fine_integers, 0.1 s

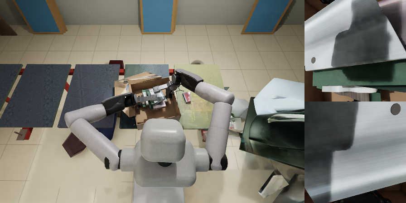R 516 -51 29, 4 20 -98, 97 22 9, 0. L 465 150 23, 43 -15 -89, -90 -19 -40, 0. Camera -112 46 1099, 48 1 -88, 1 -100 -1
51581,-5090,2913,-18810,-23839,-2871,0,46500,15031,2334,-22096,18817,-6426,0

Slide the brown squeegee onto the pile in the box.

49907,-3522,3426,-18375,-23691,-3086,0,45571,12922,3317,-21814,19277,-7055,0
